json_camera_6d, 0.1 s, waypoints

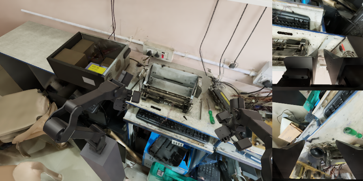R 473 221 827, 25 50 83, -31 -77 56, 86. L -57 24 913, 16 10 98, -96 -21 17, 15. Camera 844, -1 -63 -78
{"right": {"position": [0.473, 0.221, 0.827], "rotation": [-0.917, 0.396, 0.041, -0.306, -0.768, 0.562], "gripper": 0.086}, "left": {"position": [-0.057, 0.024, 0.913], "rotation": [-0.227, 0.972, -0.061, -0.961, -0.214, 0.173], "gripper": 0.015}}

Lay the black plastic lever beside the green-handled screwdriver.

{"right": {"position": [0.473, 0.224, 0.827], "rotation": [-0.903, 0.428, 0.021, -0.340, -0.746, 0.573], "gripper": 0.086}, "left": {"position": [-0.058, 0.024, 0.913], "rotation": [-0.232, 0.971, -0.056, -0.960, -0.219, 0.173], "gripper": 0.016}}
